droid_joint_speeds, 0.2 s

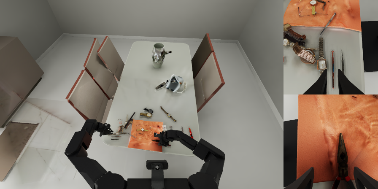R joints -42 33 64 -90 -49 32 56, 392 -65 44, 7 47 -88, 99 -15 0, 57. L joints 61 -48 -73 51 -12 -73 47, 455 340 83, -1 -73 -68, -100 3 -1, 16. Camera -53 43 1200, 64 3 -77, 1 -100 -3

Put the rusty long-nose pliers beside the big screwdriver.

[0.00, -0.01, 0.00, 0.01, 0.01, 0.00, 0.00, 0.42, 0.00, 0.00, 0.00, 0.00, 0.00, 0.00, 0.00, 0.83]
